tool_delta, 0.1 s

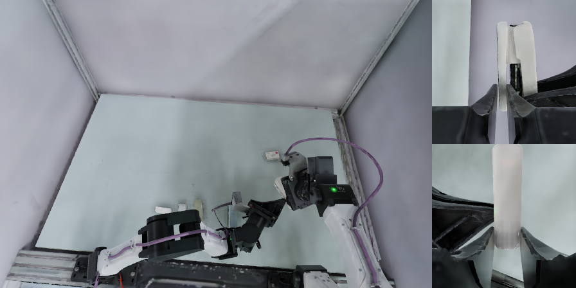R 262 789 307, -18 87 46, 92 -2 39, 28. L 233 827 309, 54 -1 84, -1 -100 0, 9. Camera 938, 2 84 54, 100 -2 0

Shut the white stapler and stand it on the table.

R500500500500500500489 L500500500500500500491
